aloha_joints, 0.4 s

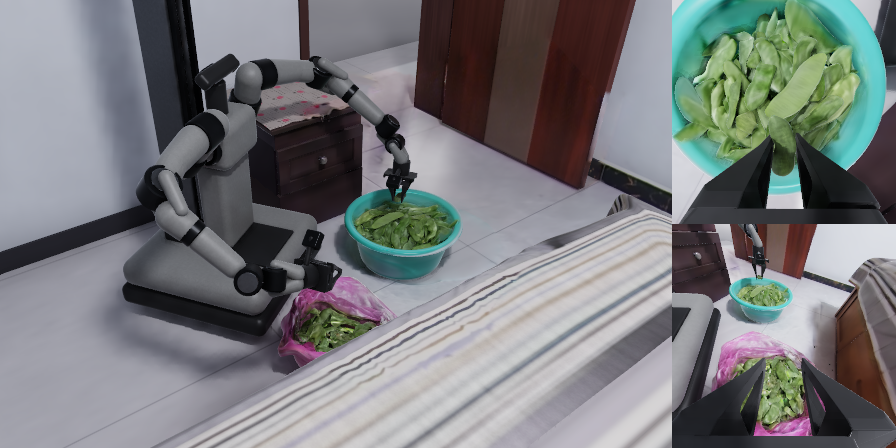R joints -50 82 -70 -93 52 -36 -53, 410 -250 370, 30 87 -40, 95 -25 17, 43. L joints -68 58 -86 -72 14 -3 -55, 433 344 236, 0 -18 -98, -100 1 0, 26. Camera 827 -1398 1346, -27 78 -56, 94 33 0
[-1.193, 1.018, -1.493, -1.261, 0.241, -0.057, -0.959, 0.29, -0.870, 1.425, -1.224, -1.623, 0.903, -0.628, -0.920, 0.48]

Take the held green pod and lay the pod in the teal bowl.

[-1.146, 0.994, -1.475, -1.229, 0.223, -0.056, -0.934, 0.26, -0.870, 1.425, -1.224, -1.623, 0.903, -0.628, -0.920, 0.48]
